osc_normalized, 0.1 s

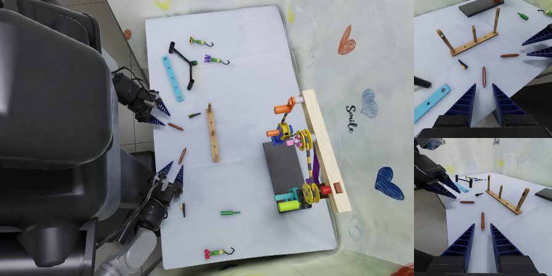R 163 5 39, 45 84 -31, 88 -47 0, 38. L 138 181 46, 63 -39 -67, -53 -85 0, 41. Camera 254 -169 970, 3 27 -96, 99 -12 0

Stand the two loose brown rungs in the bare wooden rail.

[0.000, 0.000, 0.000, 0.000, 0.000, 0.000, 0.26, 0.000, 0.000, 0.000, 0.000, 0.000, 0.000, 0.22]
